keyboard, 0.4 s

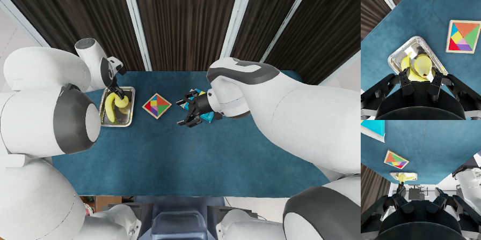R -11 654 326, -82 58 -3, 4 0 -100, 85. L -334 770 499, 0 100 1, 79 1 -62, 62. Camera 869, -1 91 41, 100 1 0

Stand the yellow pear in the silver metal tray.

L> d1 r55 w1
